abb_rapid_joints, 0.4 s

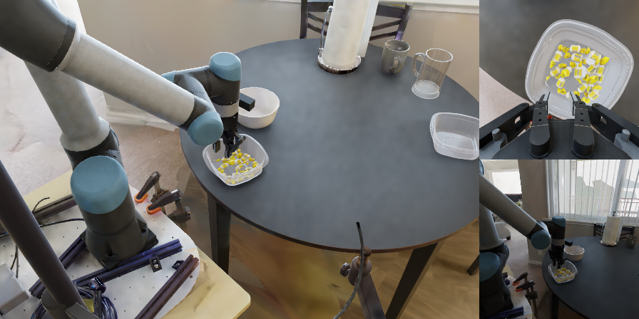R joints -204 -96 140 -132 -87 -34, 362 2 87, -1 7 -100, 18 -98 -7, 31. Camera -208 -646 916, 49 50 -71, 71 -70 0
MoveAbsJ [-203.9,-95.5,139.9,-132.3,-86.7,-34.4], vmax, fine, tool0;
g_MoveTo 30.8;

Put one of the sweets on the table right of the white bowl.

MoveAbsJ [-203.2,-92.2,140.3,-135.7,-86.6,-33.7], vmax, fine, tool0;
g_MoveTo 31.0;
